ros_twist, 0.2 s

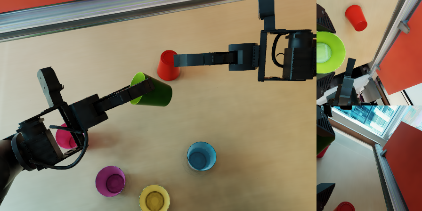R 466 -80 225, 36 85 -39, 39 -52 -76, 90. L 420 19 219, 40 -85 -36, -31 -49 81, 76. Camera 159 38 771, 35 -7 -93, -21 -98 0

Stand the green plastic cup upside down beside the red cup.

right_twist: {linear: {x: -0.049, y: 0.047, z: 0.021}, angular: {x: 0.54, y: 0.31, z: -0.29}}
right_gripper: {position: 0.090}
left_twist: {linear: {x: 0.041, y: -0.012, z: 0.028}, angular: {x: -0.61, y: 0.28, z: 0.27}}
left_gripper: {position: 0.065}
